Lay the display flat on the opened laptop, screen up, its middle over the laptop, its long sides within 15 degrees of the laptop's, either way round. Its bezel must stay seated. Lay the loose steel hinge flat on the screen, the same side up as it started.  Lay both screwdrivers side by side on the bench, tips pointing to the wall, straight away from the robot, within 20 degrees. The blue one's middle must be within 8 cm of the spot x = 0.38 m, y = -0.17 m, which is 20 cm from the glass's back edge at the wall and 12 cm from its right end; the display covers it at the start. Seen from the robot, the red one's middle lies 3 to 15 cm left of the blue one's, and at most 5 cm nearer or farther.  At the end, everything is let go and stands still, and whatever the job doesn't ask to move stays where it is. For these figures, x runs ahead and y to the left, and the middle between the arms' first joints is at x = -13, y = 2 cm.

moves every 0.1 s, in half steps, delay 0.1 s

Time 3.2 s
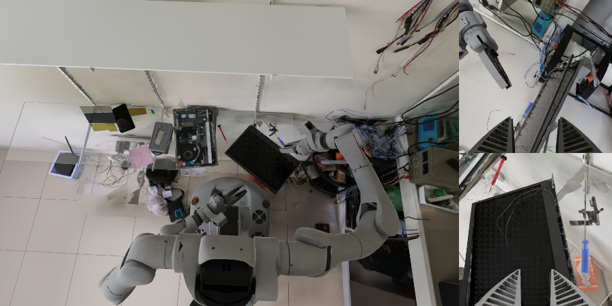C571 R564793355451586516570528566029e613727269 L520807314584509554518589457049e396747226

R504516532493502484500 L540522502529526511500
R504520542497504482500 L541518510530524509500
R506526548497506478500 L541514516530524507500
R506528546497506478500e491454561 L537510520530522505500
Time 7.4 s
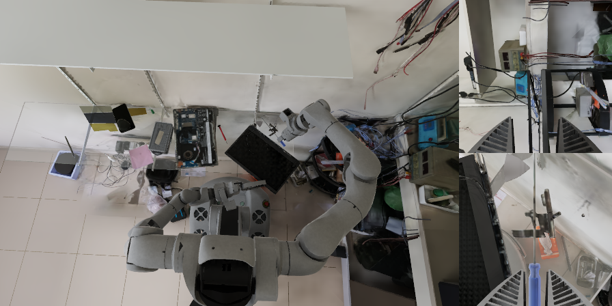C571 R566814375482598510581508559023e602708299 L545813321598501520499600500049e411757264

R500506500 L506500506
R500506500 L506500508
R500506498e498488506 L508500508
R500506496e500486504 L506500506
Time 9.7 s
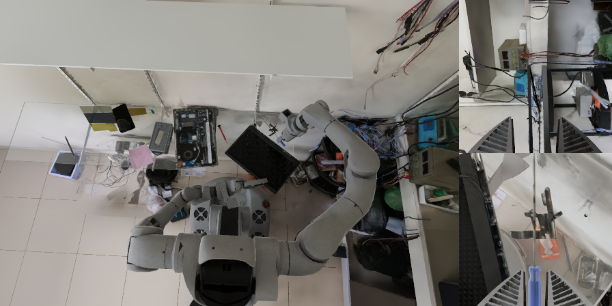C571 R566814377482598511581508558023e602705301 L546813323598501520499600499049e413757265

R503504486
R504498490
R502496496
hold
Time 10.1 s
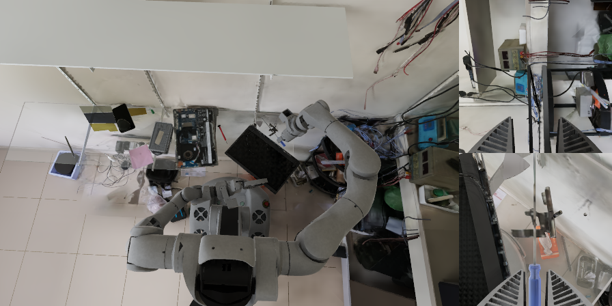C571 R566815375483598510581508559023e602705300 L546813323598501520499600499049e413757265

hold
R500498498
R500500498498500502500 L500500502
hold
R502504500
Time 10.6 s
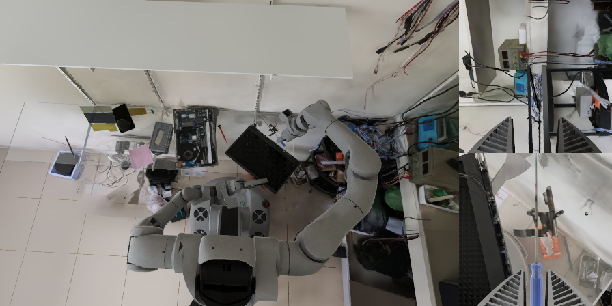C571 R566815375482598510581510558023e602705300 L546813323598501520499600499049e413757266

R500506500
R500506500
R500506498
R502508498e498492504
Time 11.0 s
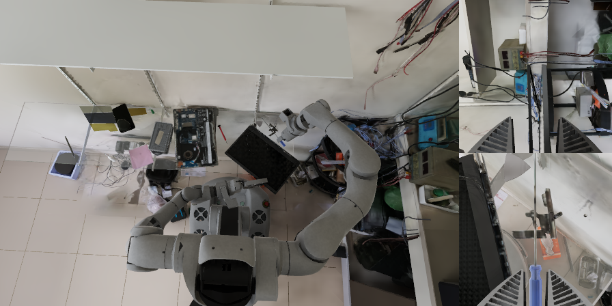C571 R566815375482598510581509558023e602704300 L546813323598501520499600499049e413757266

R502508498e498490504
R500500500
R500500500
hold
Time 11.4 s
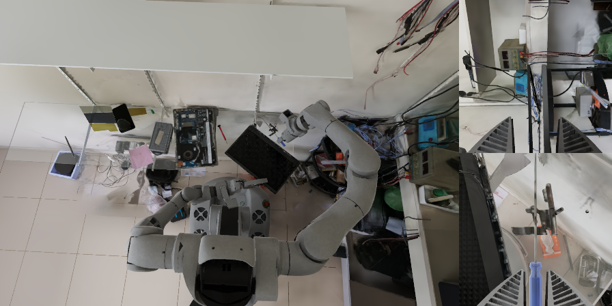C571 R566816374482598509581509559023e603704301 L546813323598501520499600499049e413757266

hold
hold
R500500500500500500477
R500500500500500500477
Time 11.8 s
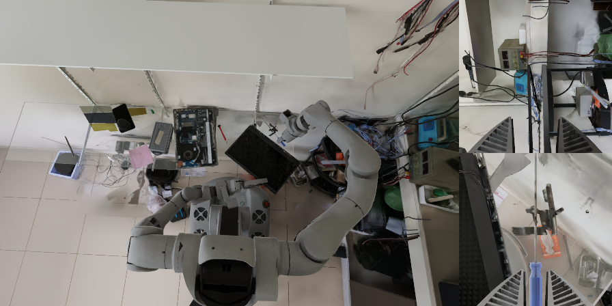C571 R566816374482598509581509559013e603703300 L546813323598501520499600499049e413757266

R500500500500500500488
R500500500500500500488
R500500500500500500488
R502482500
R504464500
R506442498
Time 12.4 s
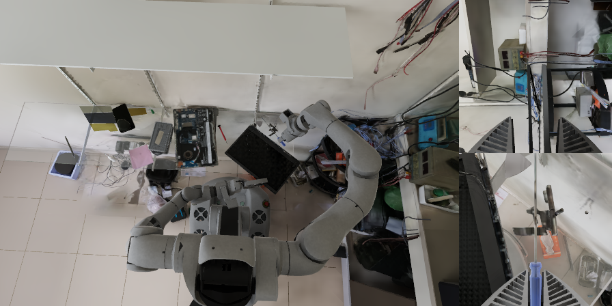C571 R567813374482598509580509559013e604701300 L546813323598501520499600499049e413757266

R506428498
R508408500
R508396500
R504432502
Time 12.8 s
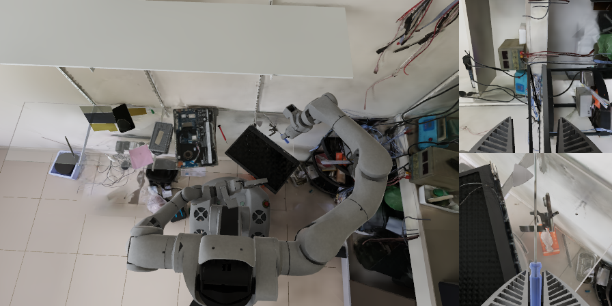C571 R568797373482598509580509559013e606696299 L546813323598501520499600499049e413757266

R500474502
R498496498
hold
hold
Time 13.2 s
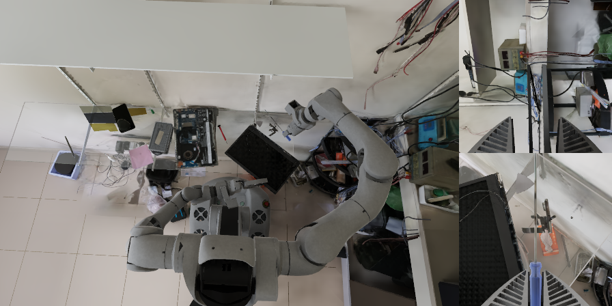C571 R568794373482598509581509559013e607693299 L546813323598501520499600499049e412757265

L500488500
L500474500
L497478484
L496486468
L496494456
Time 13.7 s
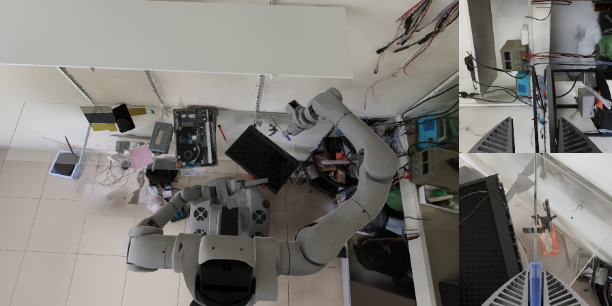C571 R568794373482598509581509559013e607693299 L547810320598501520499600499049e410757262

L496496454
L496500452
L496500452
L498504454
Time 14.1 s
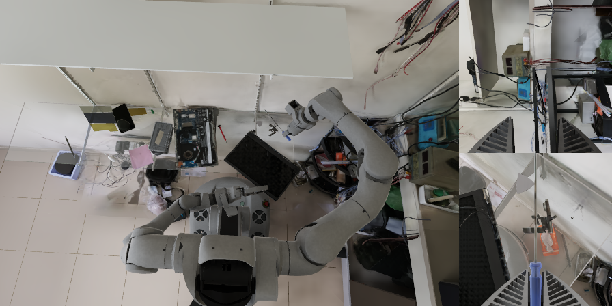C571 R568794373482598509581509558013e607693299 L546809311598501520499600499049e407757256

L498506456
L499518472
L499526486
L475520515502500500494
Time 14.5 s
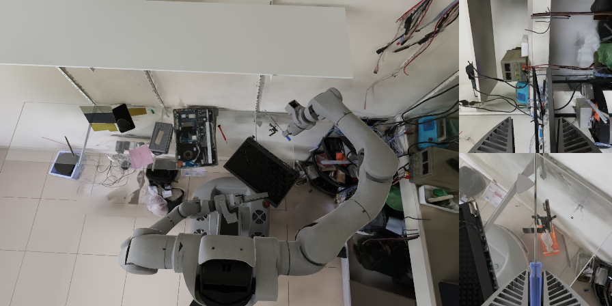C571 R568794373482598509581509559013e607693299 L546812305598501520499600498049e406756253

L450508539502502500494
L448504539
L448502543
L442502543
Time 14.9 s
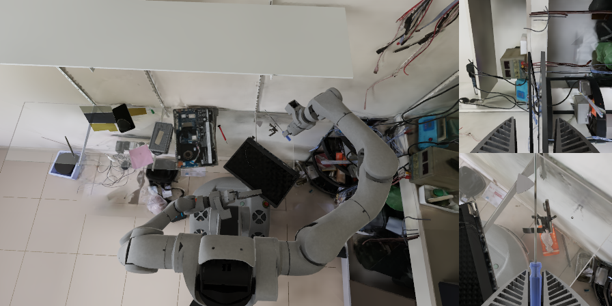C571 R568794373482598509581509559013e607693299 L537813311598501519499600499044e404755258

L448502541500502502500
L448502541
L446500543
L448500541
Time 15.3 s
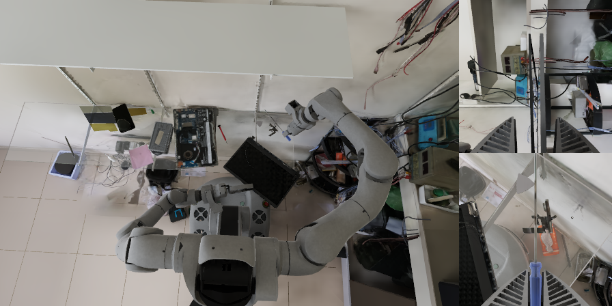C571 R568794373482598509581509559013e607693299 L526814319598501518499600498044e402752263

L469500526
L475500521502502500500
L473500519
L475502519
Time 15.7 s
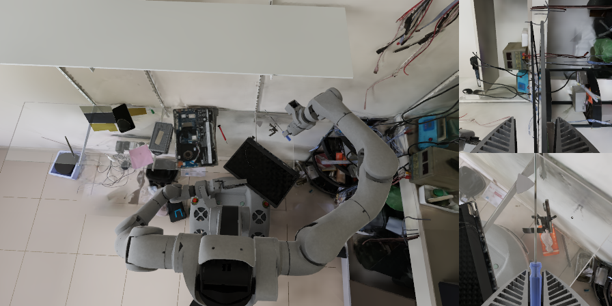C571 R568794373482598509581509559013e607693299 L520814324598501517500600499044e401750267

L481504513
L482504509
L486504507
L488502505
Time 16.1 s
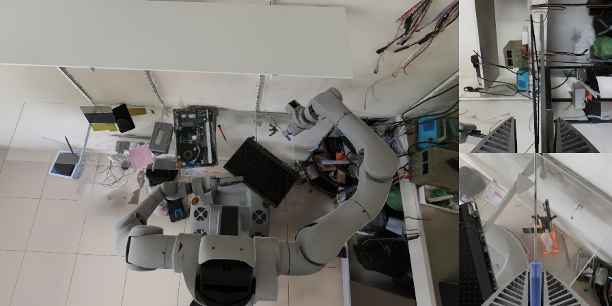C571 R568794373482598509581509559013e607693299 L517814326598501518499600499044e401749270

L488502505
L488504505
L490504504
L492502502
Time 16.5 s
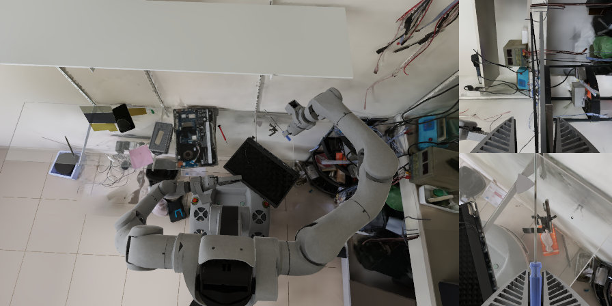C571 R568794373482598509581509559013e607693299 L515814327598501518499600499044e401748271

L496502500e499494512
L498502498e498494510
L494498508
L496498504
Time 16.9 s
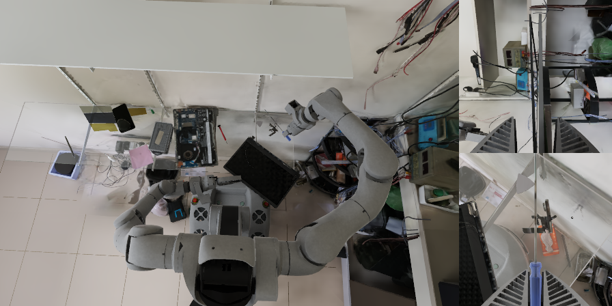C571 R568794373482598509581509559013e607693299 L515814327599501517499600499044e400748272

hold
hold
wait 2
L504502510500500500494
L509504520500498500494
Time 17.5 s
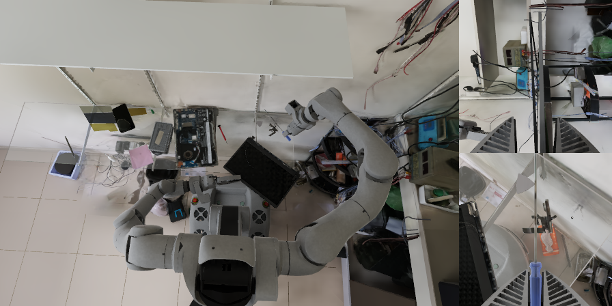C571 R568794373482598509581509559013e607693299 L515814328599501517499600499041e401748273

L507502516500498500460
L502502504500500500462
L500502502500500502483
L500502502500500502486
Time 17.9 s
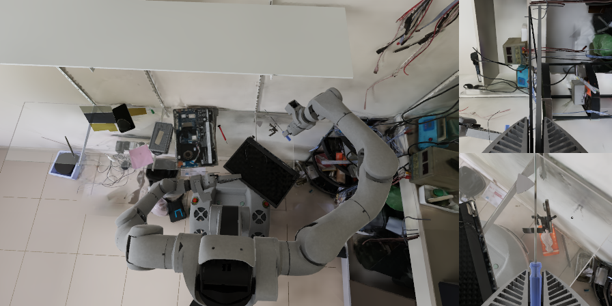C571 R568794373482598509581509559013e607693299 L515814330598501518499600499014e402748274

L500502500500500500486
L498504500498500500486
R500488500498506500490 L502502490500484500490
R500478500498510502490 L505502480500468502490
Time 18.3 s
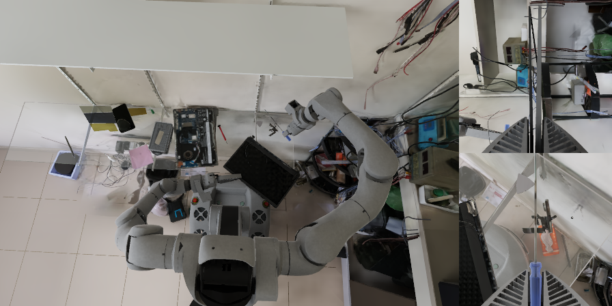C571 R568793373482598509581510557013e607692299 L515814331597501522499600500014e401749268

R498476498500512502490e506474498 L510506459498464500490
R500478496500514500490e508470494 L514506451496464498490
R494476502504512500490 L516506459498462498490
R490486493502512502490 L518504463498460500490
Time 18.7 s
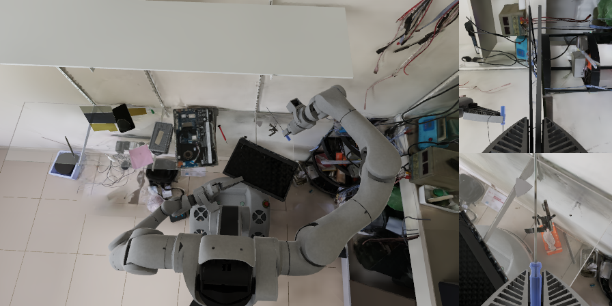C571 R567788373482598511586511550013e608689298 L517814326588501547499600500014e399752247

R487494483500512502490 L520504467498460500490
R487498481498512500490e509482490 L522502467498460498490
R485498481498512500490e509478490 L524502469498460498490
R486484497504512502490 L529502471498462500490
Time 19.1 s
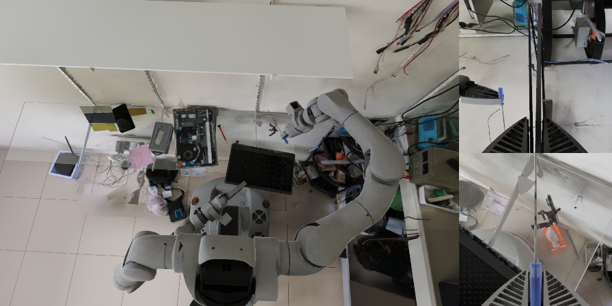C571 R563788368482598511590512542013e610687296 L521814320572501570500600499014e406755229

R486488491502512502490 L517502483498476500526
R487496485500514500490 L506504494498492500526
R485498485500512500490 L500502500500500500521
R485498483500512502490
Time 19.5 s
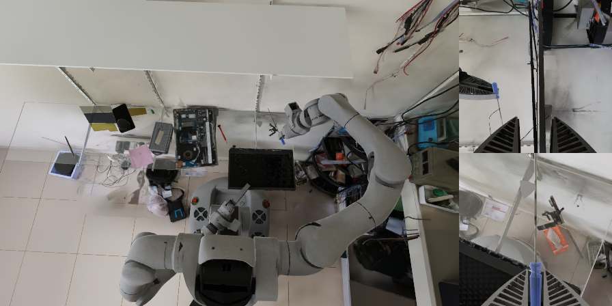C571 R560786366482598513593513534013e612685294 L523814319564501577500600498038e413756221

R483498481500514502490 L484502501500506500500
R483500481500514502490e513490483 L466500506500514500500
R483500481500512502490 L458496510500516500500
R481496485502512502490 L460494508502516500500
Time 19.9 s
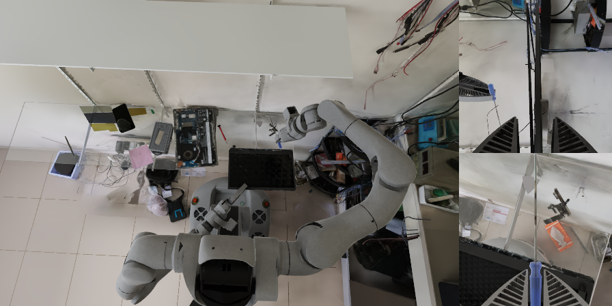C571 R556786362482597514596514525013e614684291 L517815319569502572499600498038e407754224

R481500481500514502490 L460494506502518500500
R481502479498514500490 L458496508502518500500
R483500479500514500490 L458496510500516498500
R483500479500512502490 L456498510500516500500
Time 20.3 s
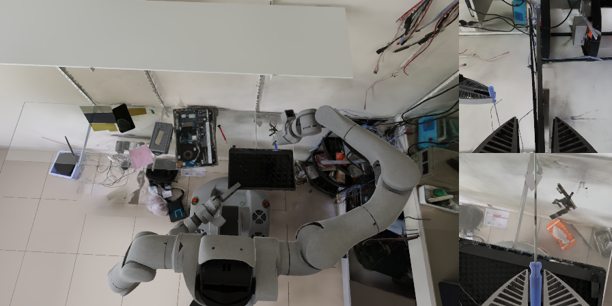C571 R551786358483597516598514517013e616684288 L510815320577502563499600498038e398750231

R481502477498514502490 L456498508500516500500
R481502477498514502490 L456498510500516500500
R481502477500512502490 L472500507500510500461
R483502477500514502490 L488498507502504500461
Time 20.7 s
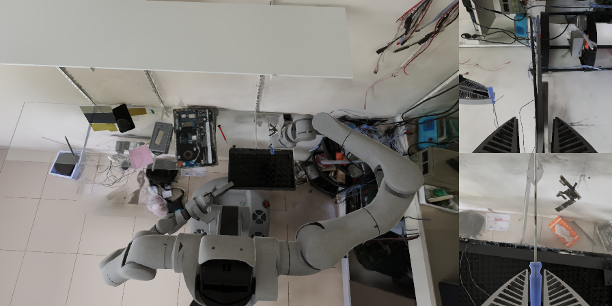C571 R547785354483597518598516508013e617684286 L503815321583502555499600498019e393747238

R483502475498514502490 L498498502500500498481
R483502475498514500490e504482494 L500496502500500498491
R483502479498510500490e502478498 L513496485500488498491
R484490493 L523496473500478498491
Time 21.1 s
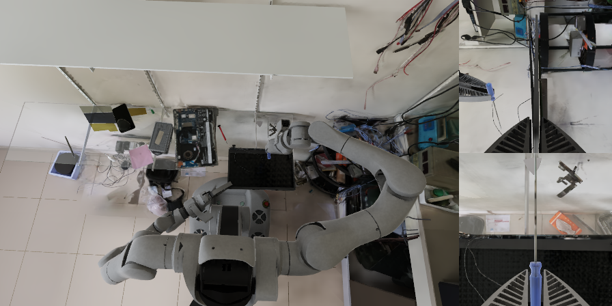C571 R543786350483597518599517499013e618684284 L503815321582501557499600499009e394747236

R487498489500504500490 L524498465500476500491
R493504486 L515500475500486500491
R495504488e500480500 L513500481498488498491
R497504486e498476500 L513498485500488500491
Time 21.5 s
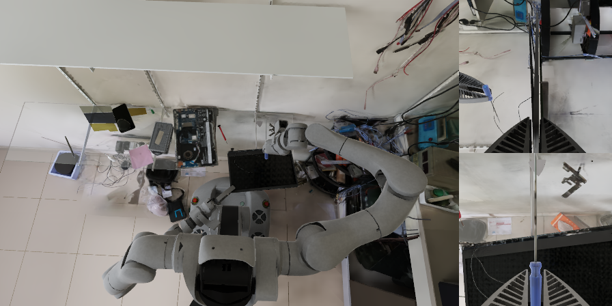C571 R542787347484597518599517498013e618682284 L506815317574501567499600498009e398749227

R492492498 L515498483500488500491
R492496494 L511498487500490500491
R494502490 L509498490500492500491
R496502490e498480502 L508498492500494500491
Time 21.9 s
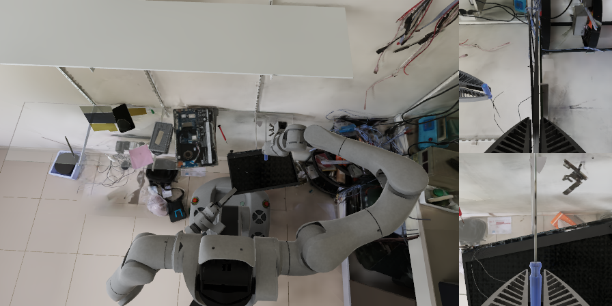C571 R540785347484597519599517498013e618679284 L508815314569502572499600498009e402750222

R498504490e496476502 L508500492500494500491
R494494500 L510500492500492500491
R496498496 L508500492500494500491
R498502494 L504500494
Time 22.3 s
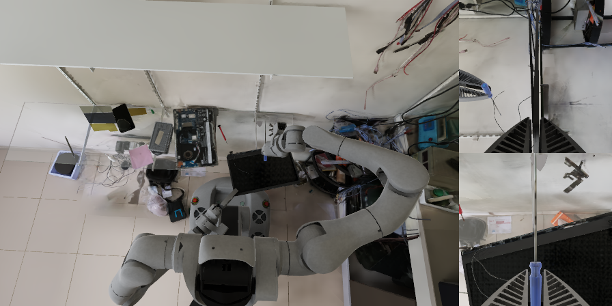C571 R540785347484597519599517498013e617676285 L509814313566501575500600498009e404751219

R498502494
R500502494
R500502494
hold
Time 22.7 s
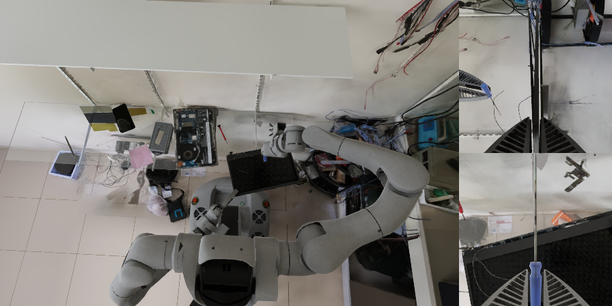C571 R540785346484597519599517498013e617676285 L509815313566502575500600498009e404751218

hold
hold
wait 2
L502500498500500500540
L500500500500500500540
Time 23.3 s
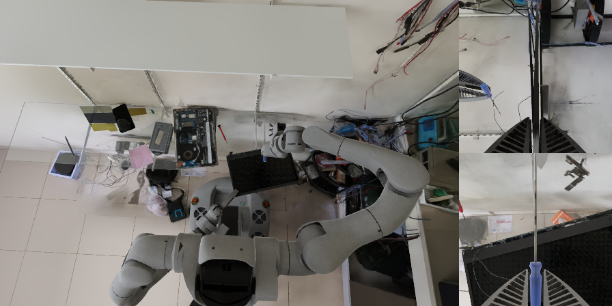C571 R539786346484597518599517498013e617676285 L509815312566502575499600498019e404751218

L500500500500500500539
L498500500500500500516
L498500502500500500507
hold
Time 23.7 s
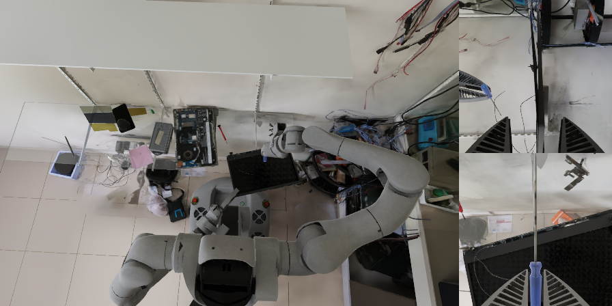C571 R540786346484597518599517498013e617676285 L509815312566502575499600498056e404750219

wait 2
L504498500500514500500
L510498500500528500500
L505498518500534500500
L501498530500536500500
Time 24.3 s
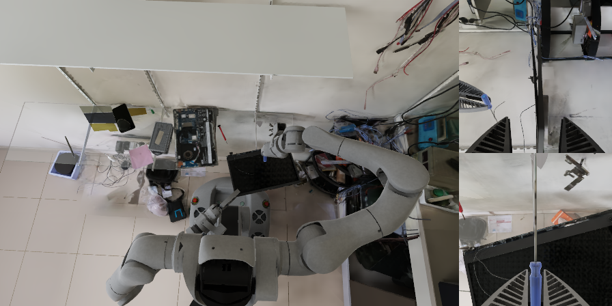C571 R540786346484597518599517498013e617676285 L511814311575501566500600498056e400750225

Re496480502 L498500536502536502500
Re496478504 L498500536502536502500
R496492510 L498498536502534500500
L498498538502534500500
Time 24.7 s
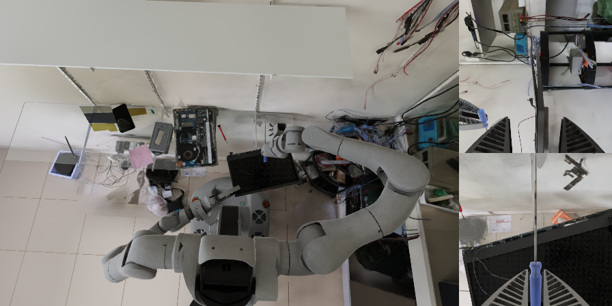C571 R540785346484597519599517498013e617674285 L512815317591501542499600498056e395748246

L500498538502536500500
R500504498 L498496542502536500500
R500504498 L498494548502534502500
Re496480502 L500492550502534502500
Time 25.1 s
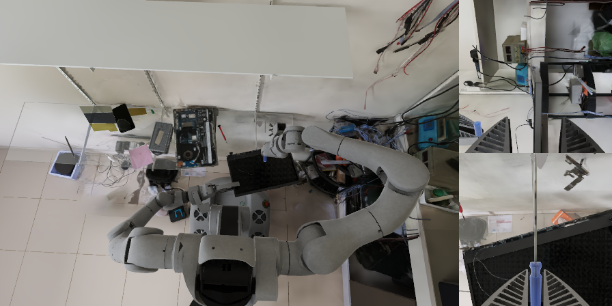C571 R540786346484597518599517498013e616673285 L513816320598502517499600498056e397747266

Re496478502 L500490542504520500480
R500494506 L500490538504504500480
L501496514502500498460
L500496508500498498465
